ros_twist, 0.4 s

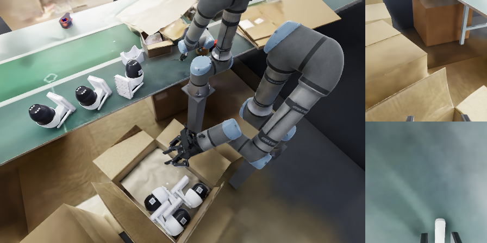R -110 -567 21, 26 -27 -93, 72 70 0, 23. L 503 36 210, 74 -42 -52, -50 -87 0, 44. Camera 656 313 995, -35 -40 -85, -75 66 0

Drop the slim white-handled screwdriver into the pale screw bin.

right_twist: {linear: {x: 0.000, y: 0.000, z: 0.001}, angular: {x: 0.00, y: 0.00, z: 0.00}}
right_gripper: {position: 0.000}
left_twist: {linear: {x: 0.000, y: 0.000, z: 0.000}, angular: {x: 0.00, y: 0.00, z: 0.00}}
left_gripper: {position: 0.044}
